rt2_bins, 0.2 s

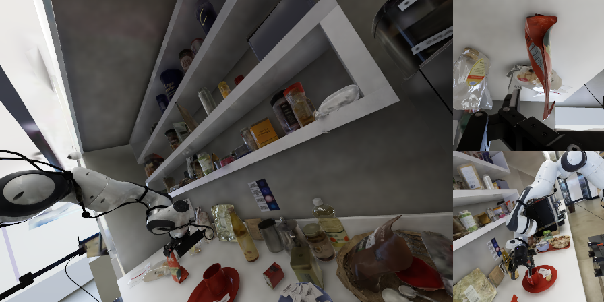R 560 378 198, -7 76 -65, -100 -9 0, 88. Camera 356 -545 483, 67 73 10, 69 -58 -43

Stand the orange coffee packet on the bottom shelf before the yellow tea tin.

0 128 130 127 128 128 128 1
